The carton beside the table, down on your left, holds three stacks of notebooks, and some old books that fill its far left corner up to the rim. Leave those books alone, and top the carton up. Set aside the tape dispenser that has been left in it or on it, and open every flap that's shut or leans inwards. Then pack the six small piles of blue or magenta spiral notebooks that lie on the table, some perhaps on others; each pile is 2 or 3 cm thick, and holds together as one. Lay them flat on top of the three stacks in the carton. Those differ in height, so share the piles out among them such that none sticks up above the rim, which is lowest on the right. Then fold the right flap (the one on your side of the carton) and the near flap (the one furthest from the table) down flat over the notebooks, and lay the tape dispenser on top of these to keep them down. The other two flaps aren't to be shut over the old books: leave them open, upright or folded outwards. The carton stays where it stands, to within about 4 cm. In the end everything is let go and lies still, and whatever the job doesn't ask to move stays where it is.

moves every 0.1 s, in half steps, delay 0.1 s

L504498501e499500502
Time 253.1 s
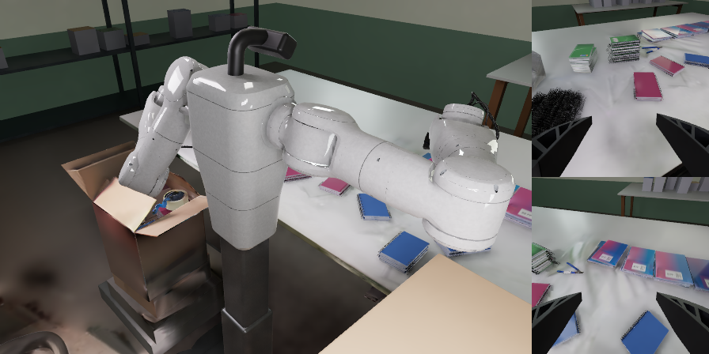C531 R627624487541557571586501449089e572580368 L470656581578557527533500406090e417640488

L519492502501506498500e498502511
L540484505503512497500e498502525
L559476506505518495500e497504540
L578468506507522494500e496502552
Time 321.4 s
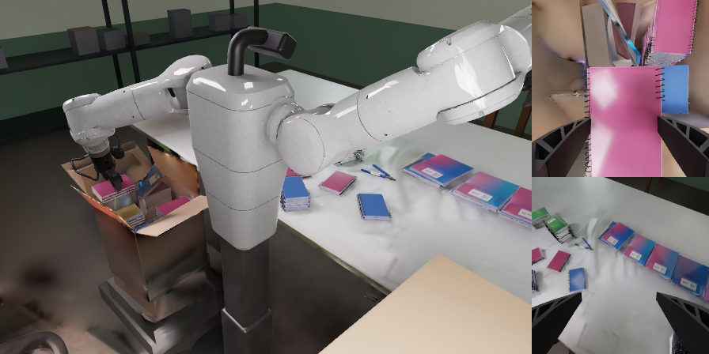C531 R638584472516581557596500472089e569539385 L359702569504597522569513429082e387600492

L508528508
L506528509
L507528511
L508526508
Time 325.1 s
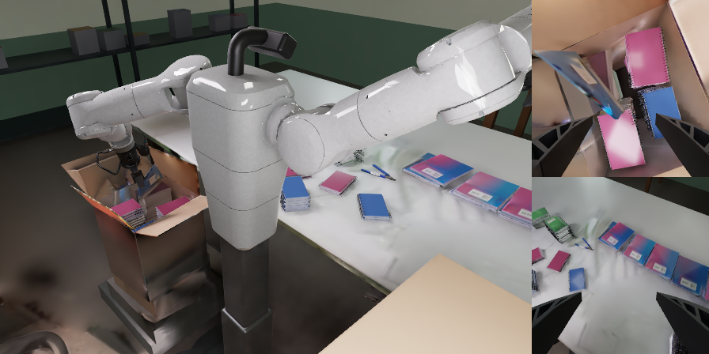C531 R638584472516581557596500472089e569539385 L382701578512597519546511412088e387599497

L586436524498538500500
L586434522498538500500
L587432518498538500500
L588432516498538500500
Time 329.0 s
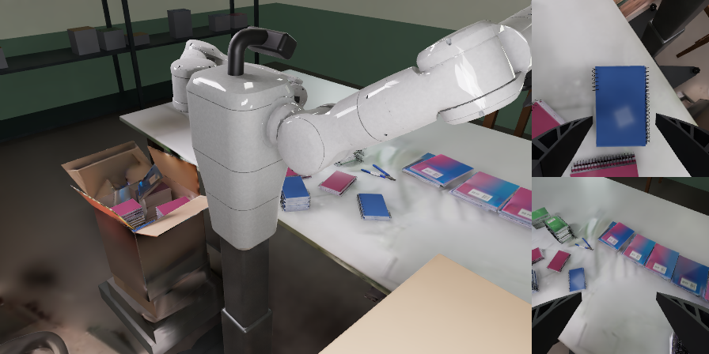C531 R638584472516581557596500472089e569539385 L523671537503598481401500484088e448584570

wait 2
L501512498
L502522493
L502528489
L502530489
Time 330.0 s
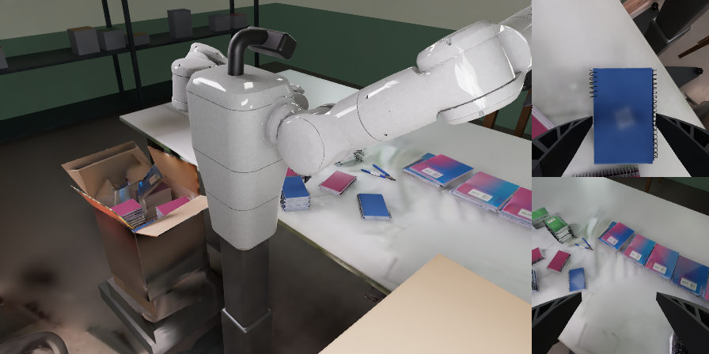C531 R638584472516581557596500472089e569539385 L524678535503598481401500484088e451587570

L499526494
L499522496
L498518500
L498510500500502500460
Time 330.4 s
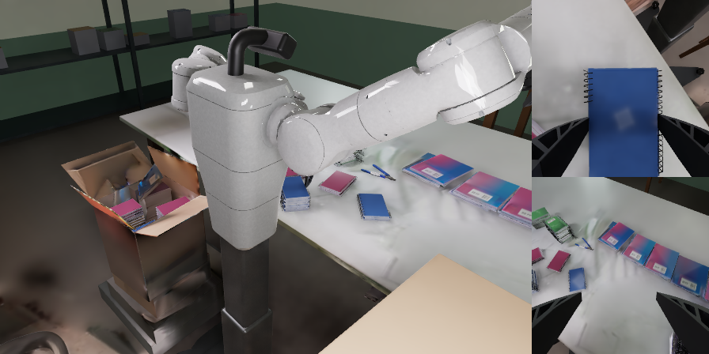C531 R638584472516581557596500472089e569539385 L524682534503598481401500484088e452588570

L498504500500502500460
L500500500502500500460
L500500500502500500460
L500500500500500500460
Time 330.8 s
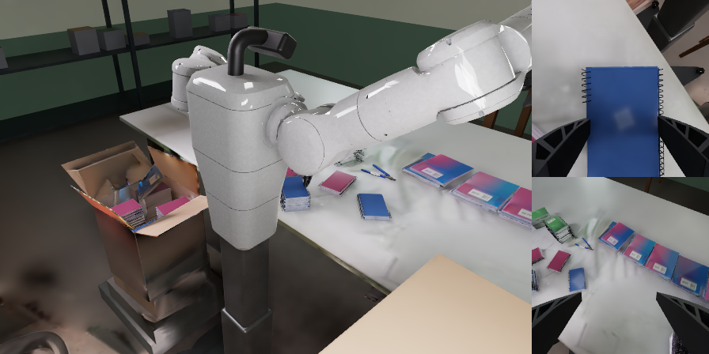C531 R638584472516581557596500472089e569539385 L524683534503598481401499484080e452589570

L499466502
L497432505500498500490
L493412529501486498490
L483410549501474498490
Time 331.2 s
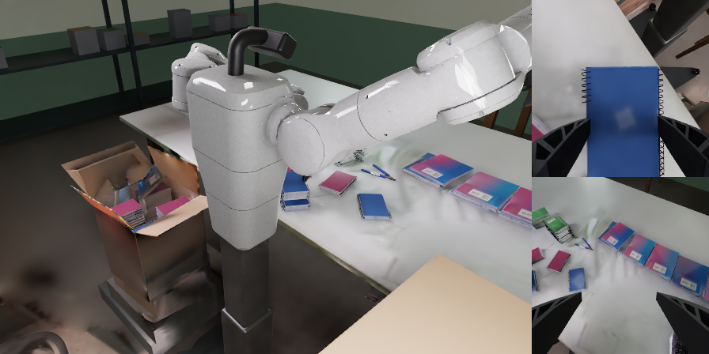C531 R638584472516581557596500472089e569539385 L523677534501598480401498484080e451587570

L472414564501466498490
L469416567501466498490
L463418567501464498490
L462418565501464498490
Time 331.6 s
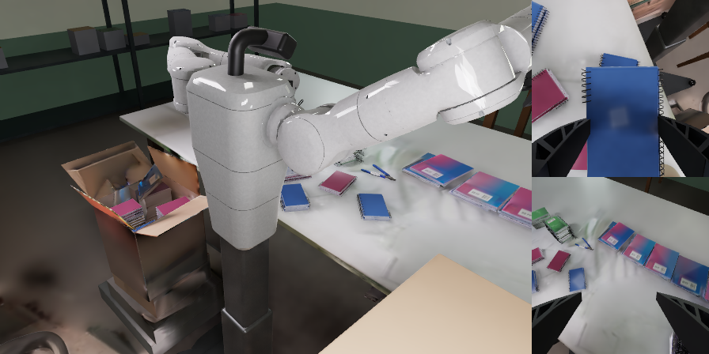C531 R638584472516581557596500472089e569539385 L516659546505598482408498462080e436580567

L458418564501464498490
L457418562501464498490
L476450539501478498490
L496480515501492496490
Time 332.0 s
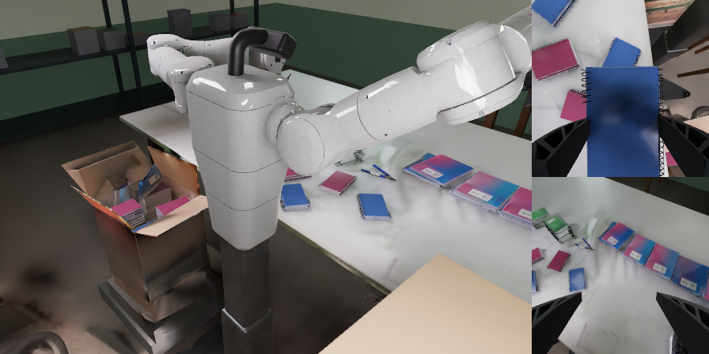C531 R638584472516581557596500472089e569539385 L508645558509598484419498441080e424578563

L500494502
L500496500
L502496500
L502496500
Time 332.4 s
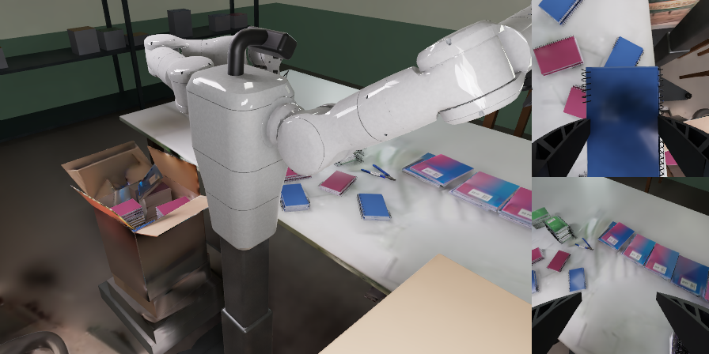C531 R638584472516581557596500472089e569539385 L507644559510598484420499440080e422578562

L502496500
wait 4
L496500507500498500490e496500499
L485502524502490500490e483502490
L469506549503480497490e464506480
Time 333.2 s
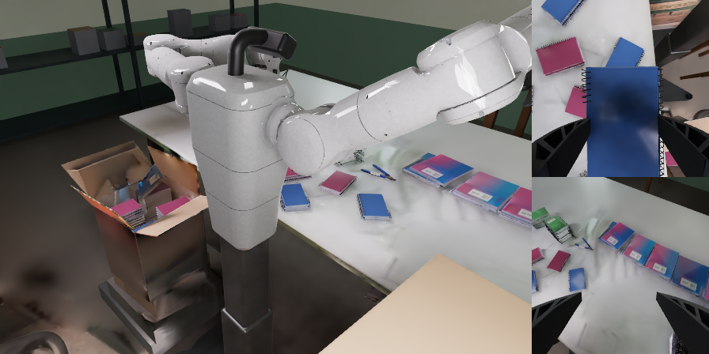C531 R638584472516581557596500472089e569539385 L507643560511598485421500439080e421578561

L450508572505470497490e447510468
L427512588505460495490e435514454
L404516597505452495490e426518440
L376524600505446495490e420522427
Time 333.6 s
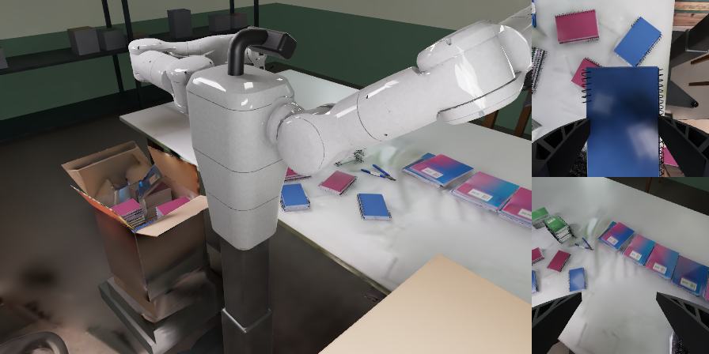C531 R638584472516581557596500472089e569539385 L496645574518598491437505423080e410580553

L354528595505442495490e421528412
L331536582503438495490e424534399
L313546562503434495490e431538387
L298556535501432496490e441542374
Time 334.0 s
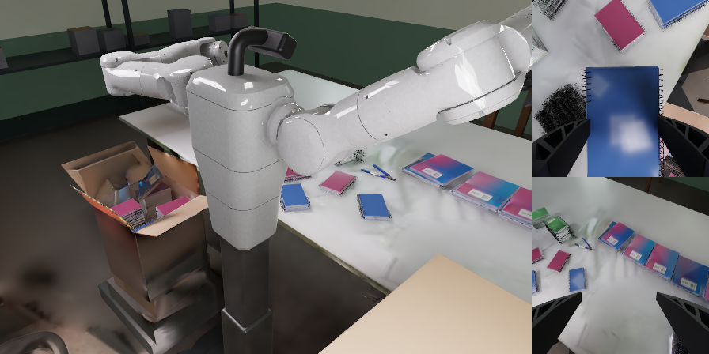C531 R638584472516581557596500472089e569539385 L466651593522597503473509404080e395586535

L291566504497434497490e454544369
L294576472495434497490e469546365
L305584443493436498490e484546366
L325590415491440498490e499544369
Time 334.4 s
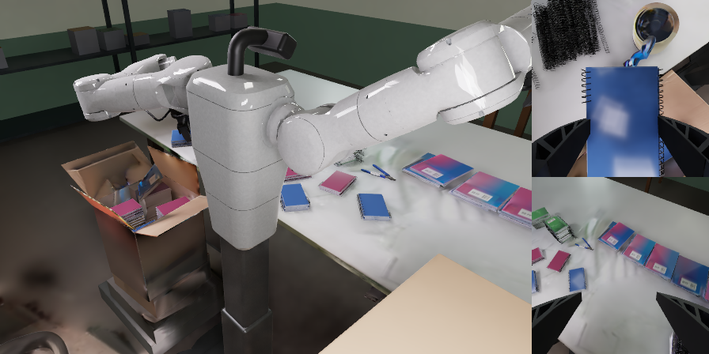C531 R638584472516581557596500472089e569539385 L425664592521597513519509402080e387594510

L347592395491444498490e511540376
L372590381489450497490e522536386
L398584379489456497490e527532401
L423574387489462497490e529526417
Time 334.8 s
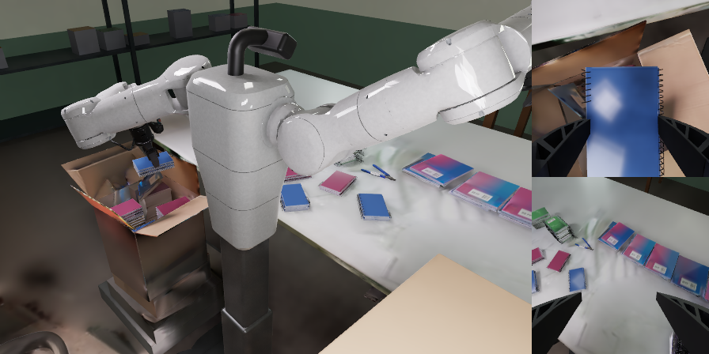C531 R638584472516581557596500472089e569539385 L395682572517598514554502416080e389602486

L447562400489470497490e527520434
L465546424493478498490e523514451
L482528453496488499490e515508470
L493512479e505502488
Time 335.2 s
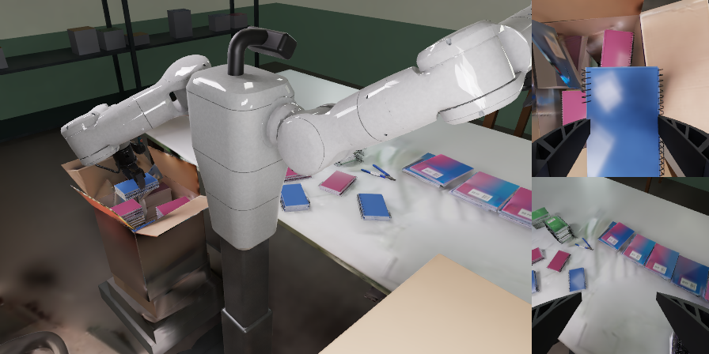C531 R638584472516581557596500472089e569539385 L386692555516598512569497427080e393606474

L499504494
hold
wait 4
L500512500
L500524500
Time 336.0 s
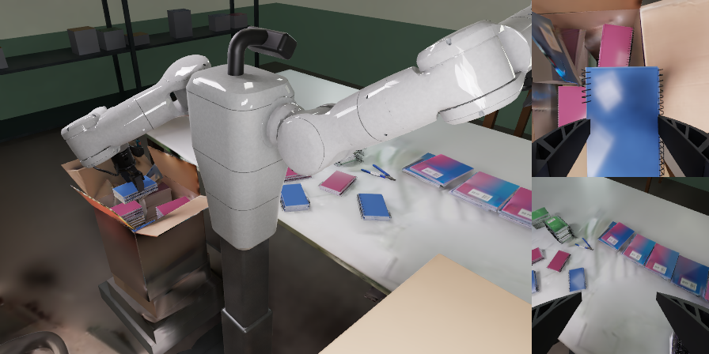C531 R638584472516581557596500472089e569539385 L385694553516598511570496429080e394606473

L500530502
L503530503
L503530503
L503528503
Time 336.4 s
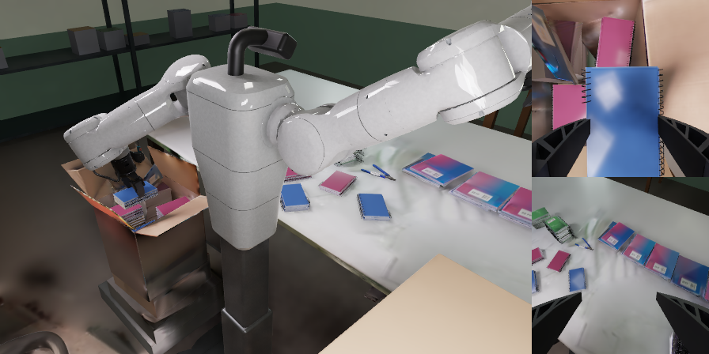C531 R638584472516581557596500472089e569539385 L385699552516598511570496429080e395608474

L500526502
L501528504
L501528504
L503528503
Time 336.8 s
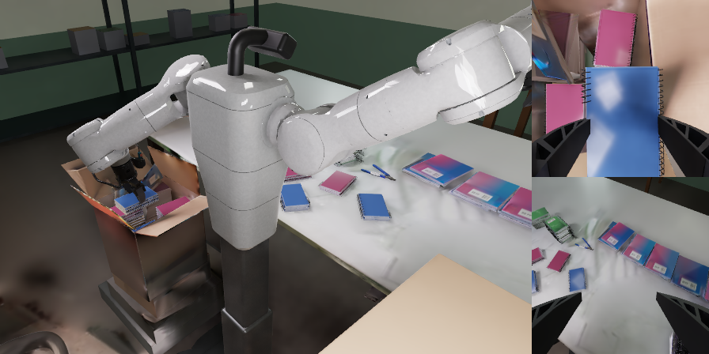C531 R638584472516581557596500472089e569539385 L385706552516598510570496429080e396611475

L503530503
L503528503
L503526503
L501528504
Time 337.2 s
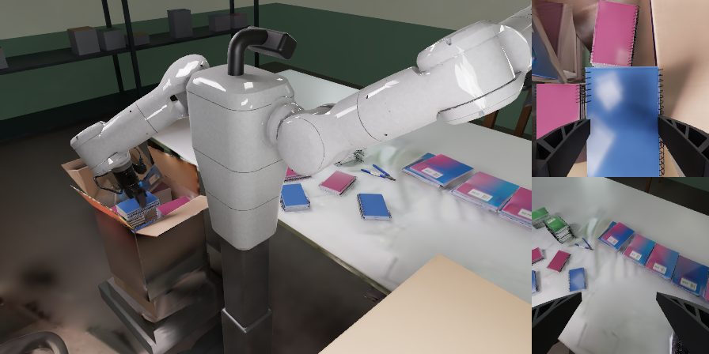C531 R638584472516581557596500472089e569539385 L385711552516598510570496429080e397614477

L501530504
L503530503
L503518503
L500520502
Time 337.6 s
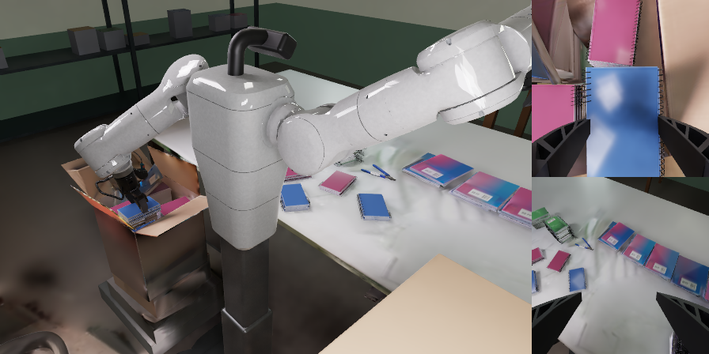C531 R638584472516581557596500472089e569539385 L385717553516598511570496429081e398617479

L498526500
L500530498
L500528498
L500530500
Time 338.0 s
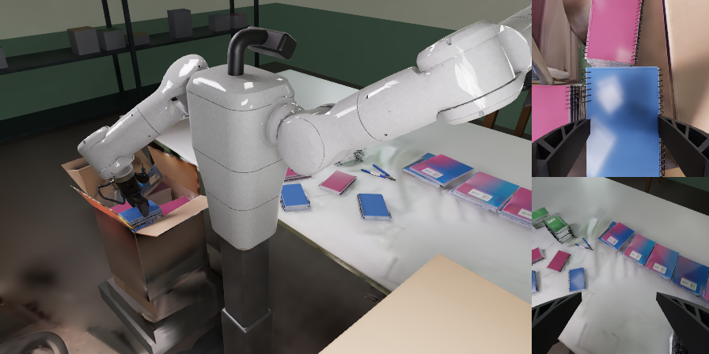C531 R638584472516581557596500472089e569539385 L385722553517598511570496429080e399619480

L498530500
L498530500
L500528500
L503528503
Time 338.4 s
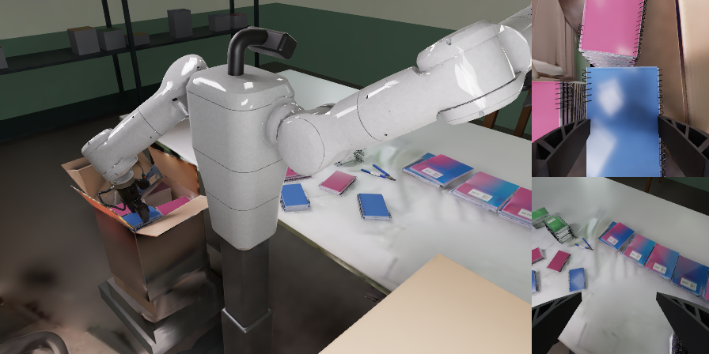C531 R638584472516581557596500472089e569539385 L385728552516598510570496429080e400622482

L501528504
L501528506
L503522505
L503520505
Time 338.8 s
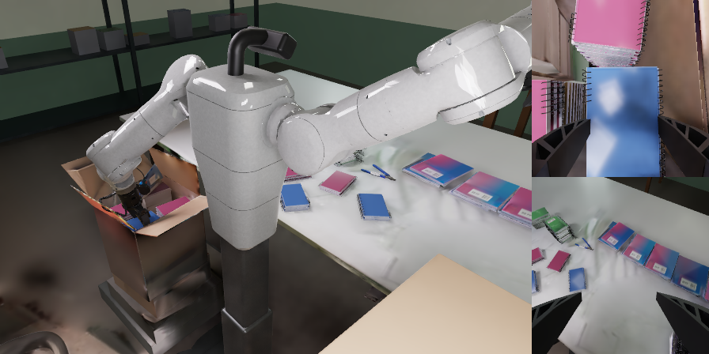C531 R638584472516581557596500472089e569539385 L385733552516598510570496429080e401624485

L501522504
L501516504
L501510506
L501504506500500500514
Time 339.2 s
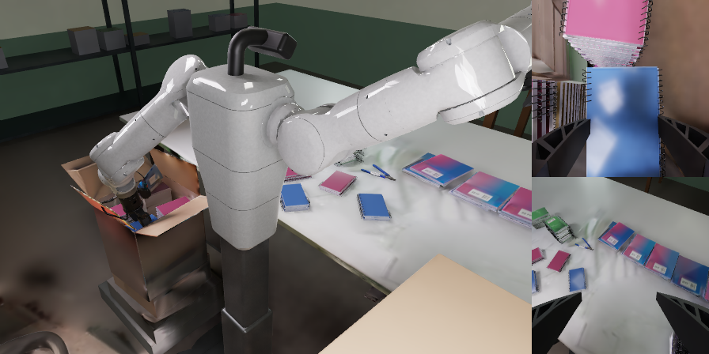C531 R638584472516581557596500472089e569539385 L385737552516598510570496429080e402626487

L501500504500500500510
L501498504500500500508
hold
hold
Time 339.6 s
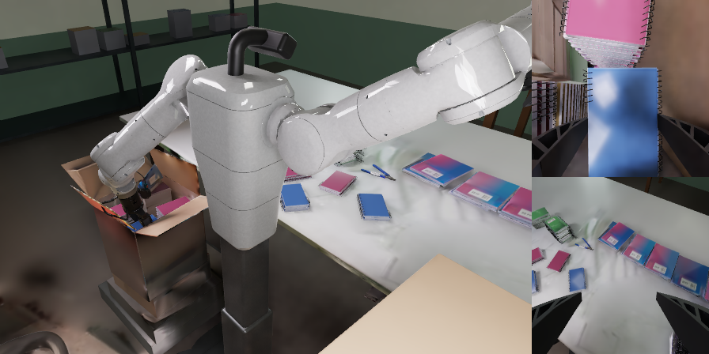C531 R638584472516581557596500472089e569539385 L385737552516598510570496429088e402626487

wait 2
L500470500
L500440500
L495412497
L497400495500502502500
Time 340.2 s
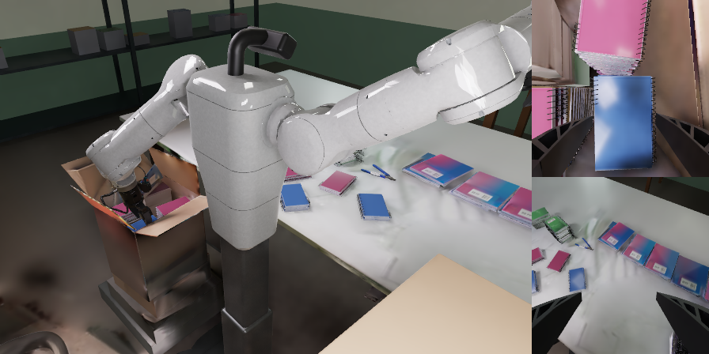C531 R638584472516581557596500472089e569539385 L386731554517598511570496429088e401624485

L518402514502514501500
L540410529500524502500
L559422547500532502500
L568430558502536501500
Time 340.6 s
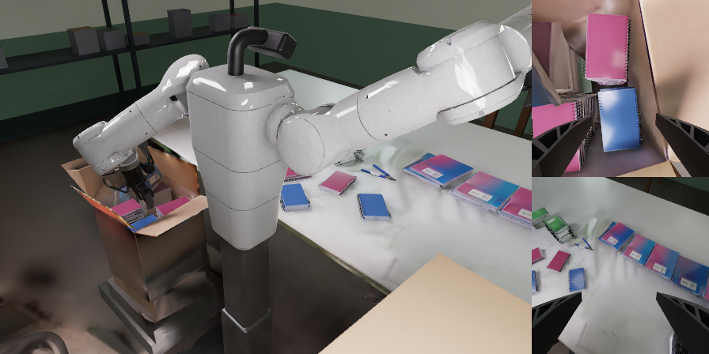C531 R638584472516581557596500472089e569539385 L390712556518598509564496423088e396615480

L573434556500538502500
L573434556500538502500
L577434553502538501500
L580434548502538501500
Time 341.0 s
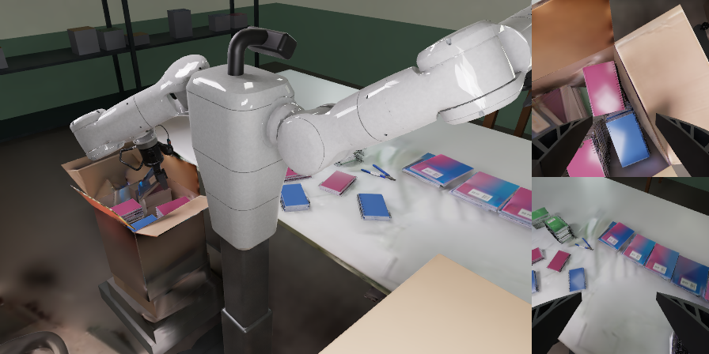C531 R638584472516581557596500472089e569539385 L408697569519598504539496408088e391609491

L582434542502540501500e480452569
L584434539502540501500e481446575
L583436529500540502500
L589434528500538502500
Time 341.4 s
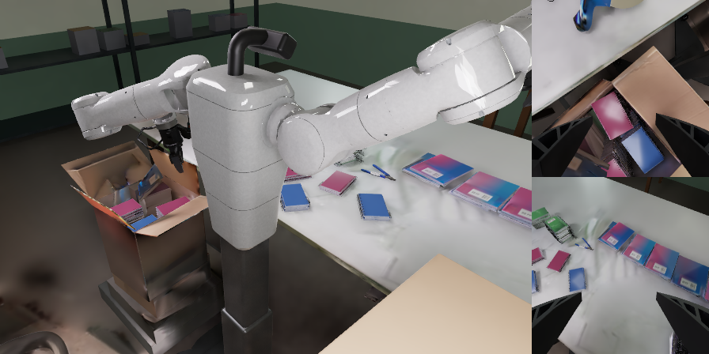C531 R638584472516581557596500472089e569539385 L425684577520598500513497401088e388601504

L589434528500538502500
L592434529502538500500e509446586
L556460519502524500500e505456556
L511492503501510504500
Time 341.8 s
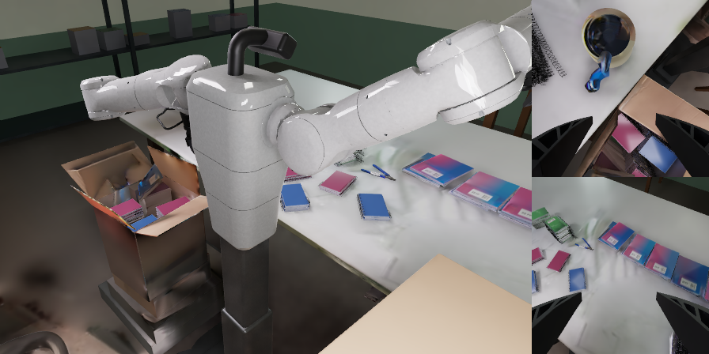C531 R638584472516581557596500472089e569539385 L443671582520598496488498401088e388595518

L495504497
hold
hold
L500500502e501496506
L511494510501508504500e505488521
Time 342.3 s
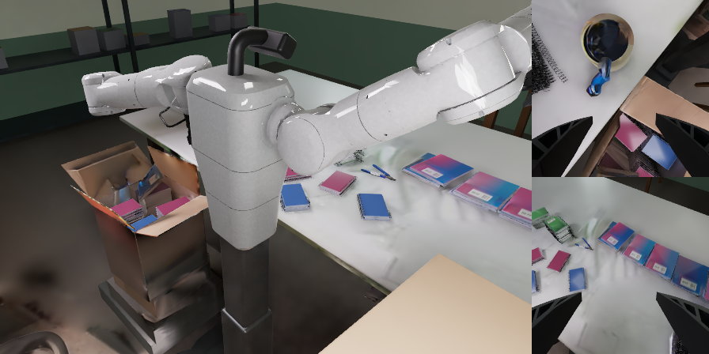C531 R638584472516581557596500472089e569539385 L443670582519598495485498401088e389593521

L529488518504520509500e512478542
L549482525509530510500e521468563
L570482524509538512500e532462579
L593486517507546513500e547460591
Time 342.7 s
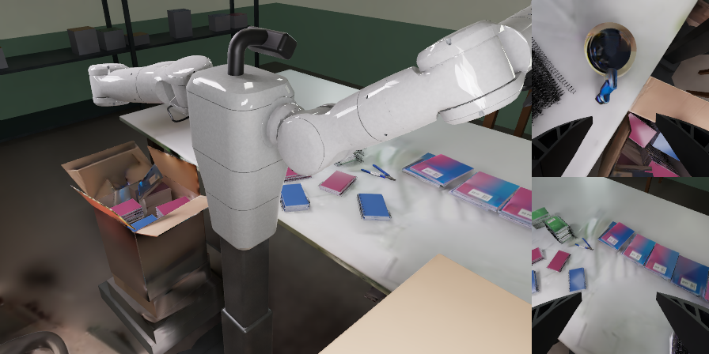C531 R638584472516581557596500472089e569539385 L450668586512599497471501404088e392588530

L614494503507552513500e564464602
L632504484505556511500e578470602
L646516458500560508500e594482600
L652526432497562505500e607496591
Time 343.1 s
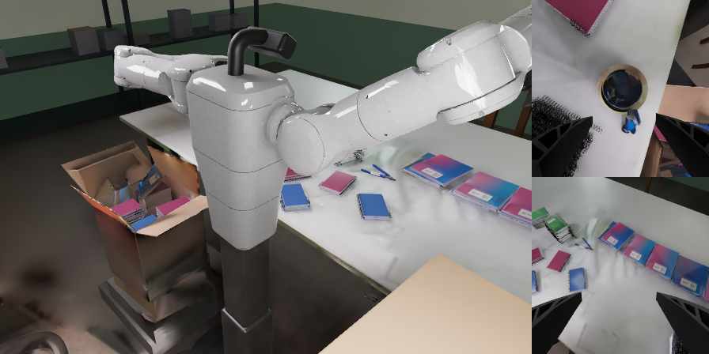C531 R638584472516581557596500472089e569539385 L474667586504600499438502421088e405582548

L651536403492562502500e612508580
L645536384489560498500e617518566
L630536367487556497500e614528553
L612532360486550495500e606534538
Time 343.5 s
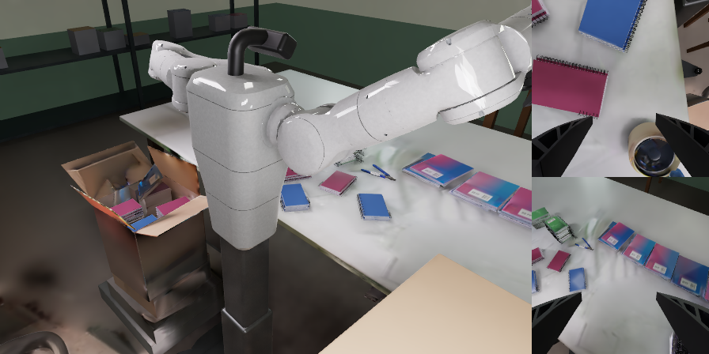C531 R638584472516581557596500472089e569539385 L503673568502600493412499453088e427583564

L592528364486544493500e594536524
L572520380486536493500e578532514
L549512406489526497500e559526506
L527506442493514498500e536518504
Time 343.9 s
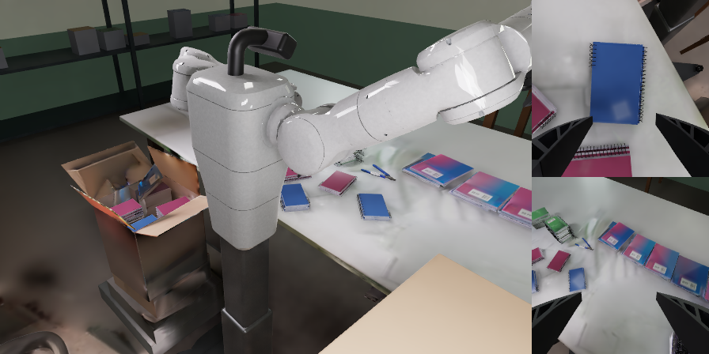C531 R638584472516581557596500472089e569539385 L521678543503599484402499480088e444589569

L510502475498506499500e513508501
L502500493
hold
hold
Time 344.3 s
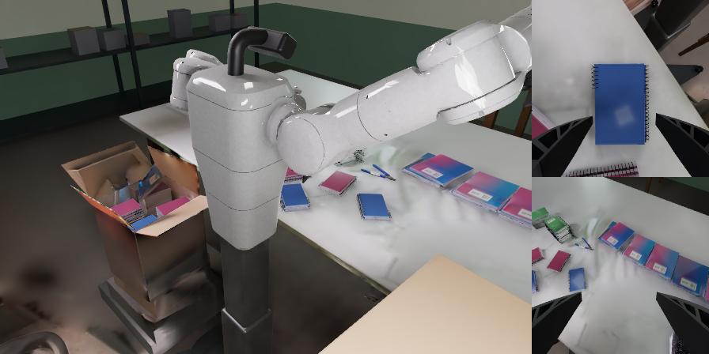C531 R638584472516581557596500472089e569539385 L523678538503598481401500484088e448591569

hold
L503510495
L504522491
L503528489
L503530489
L502522491
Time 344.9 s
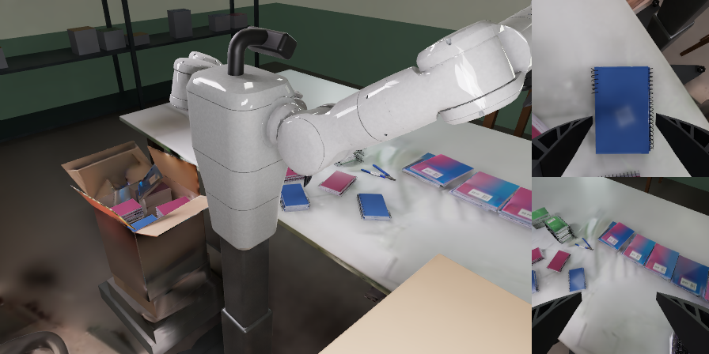C531 R638584472516581557596500472089e569539385 L524682536503598482401500485088e449593569

L499520494
L499524496
L499528496
L499530496
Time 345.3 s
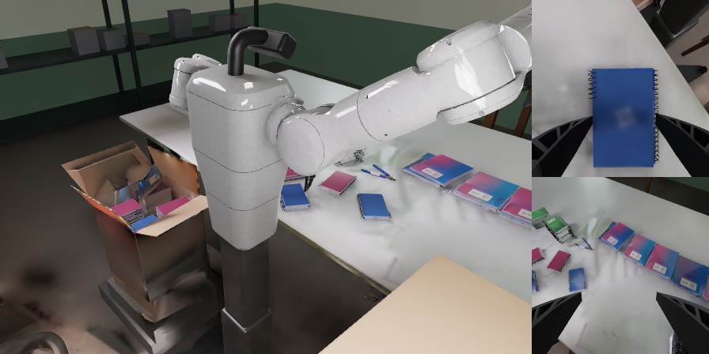C531 R638584472516581557596500472089e569539385 L525686534503598482401500485088e451595569

L500524498
L498518499
L498508500500502500460
L498504500498502500460
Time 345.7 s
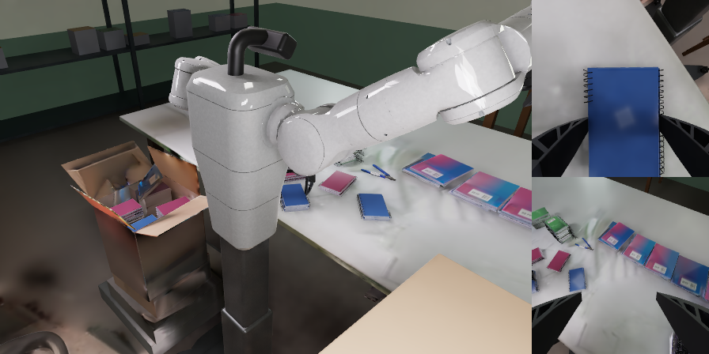C531 R638584472516581557596500472089e569539385 L525690534503598482401500484088e452597568

L499502502500500500460
L499502502500498500460
L499502502500498500460
L497468505
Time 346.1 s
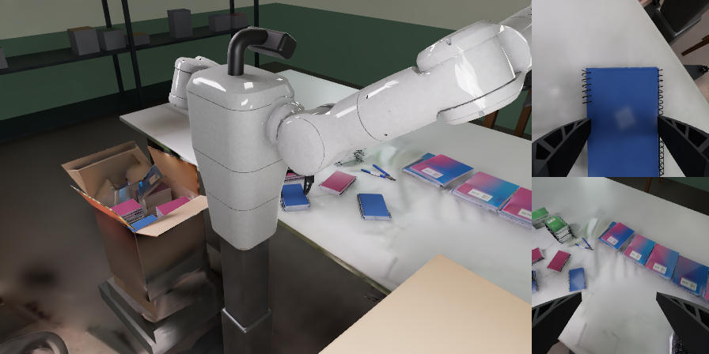C531 R638584472516581557596500472089e569539385 L524690534503598481401500485080e452597568

L496434507500496500490
L490418535501484498490
L477422559501474498490
L463430577502468500490
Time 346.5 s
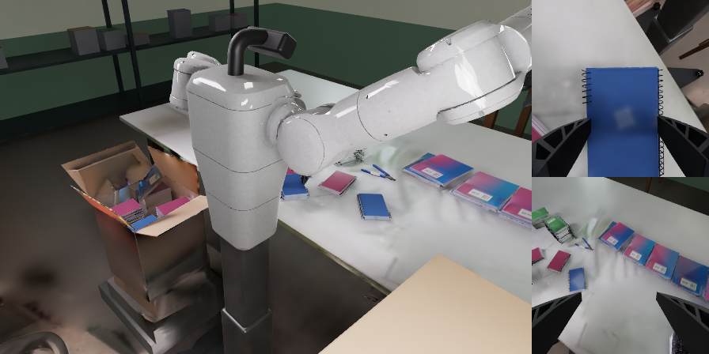C531 R638584472516581557596500472089e569539385 L522679537503598481402499479080e446592568

L462432579501466498490
L455434579501464498490
L451436578502464500490
L446436575502464500490
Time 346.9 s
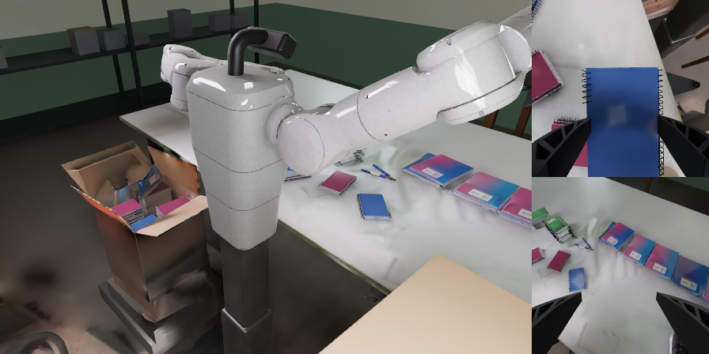C531 R638584472516581557596500472089e569539385 L514668550507598482409499459080e432586566

L445436571501464498490
L441436570501464498490
L440436568501464498490
L465460543501478498490
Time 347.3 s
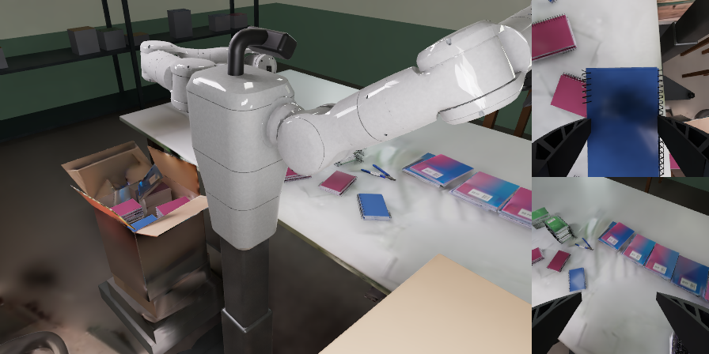C531 R638584472516581557596500472089e569539385 L501654565511598485424499436080e418581559

L490484517501492498490
hold
hold
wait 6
L495504503498496500490e495500497
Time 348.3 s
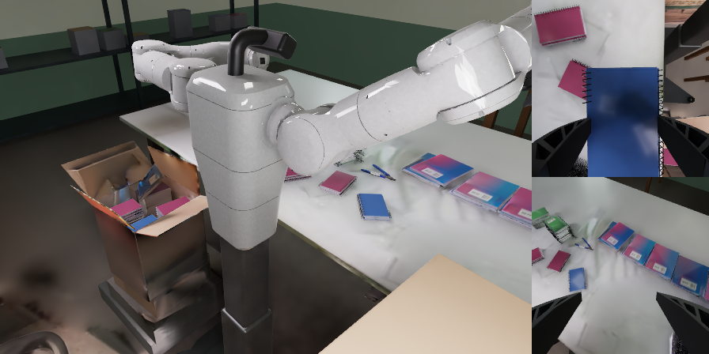C531 R638584472516581557596500472089e569539385 L498651569513598487428500431080e413580556

L476512512496484499490e480498484
L449524527493468498490e458496465
L417538539491454498490e440494447
L388546546491440498490e429492427
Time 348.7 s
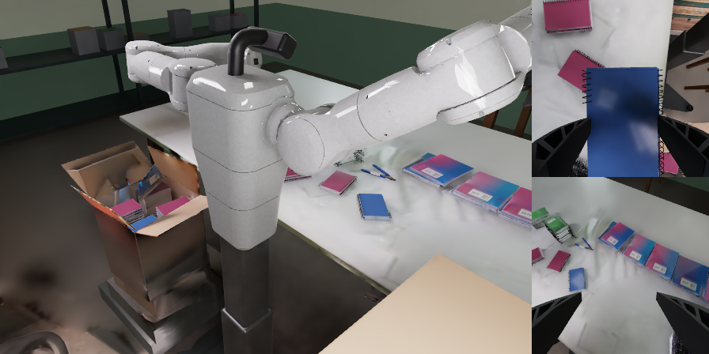C531 R638584472516581557596500472089e569539385 L492653572518597486439499421080e408580551

L361550546492428500490e422488410
L337552542494422501490e425484395
L316552530496418501490e432480383
L300550514497414505490e443476376
